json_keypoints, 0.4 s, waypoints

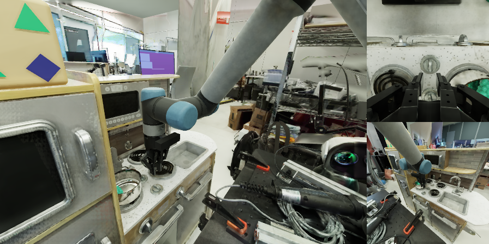R 601 99 107, 0 -1 -100, -4 100 -1, 22. Camera 229 398 484, 59 -72 -36, -76 -65 4
{"arm": {"points": [601.3, 99.6, 226.6, 601.5, 78.0, 106.7, 599.9, 120.0, 106.5]}}

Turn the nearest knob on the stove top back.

{"arm": {"points": [601.3, 99.7, 209.7, 602.2, 78.3, 89.8, 599.9, 119.9, 89.6]}}
